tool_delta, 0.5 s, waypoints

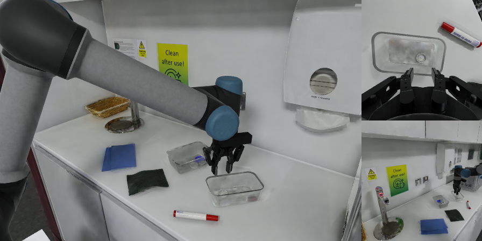R 120 477 661, -4 100 -1, -96 -4 -27, 39. Camera 573, -1 41 91, 100 3 0

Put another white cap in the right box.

R497500487501500496500
